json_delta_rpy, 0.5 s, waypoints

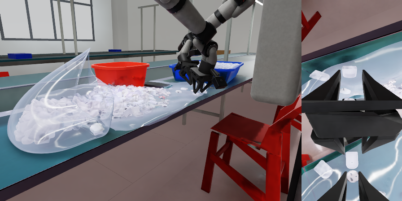R 327 -176 50, -55 29 -78, 46 89 0, 16. L 282 -152 25, 33 -15 -93, 41 91 0, 30. Camera -100 601 213, 62 -73 -27, -76 -65 0

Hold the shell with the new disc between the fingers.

{"right": {"position": {"x": 0.3, "y": -0.8, "z": -0.2}, "rotation": {"roll": 0.2, "pitch": -0.2, "yaw": 0.0}, "grip": 0.12}, "left": {"position": {"x": -1.7, "y": -4.1, "z": -6.0}, "rotation": {"roll": -0.2, "pitch": 0.0, "yaw": -0.3}}}
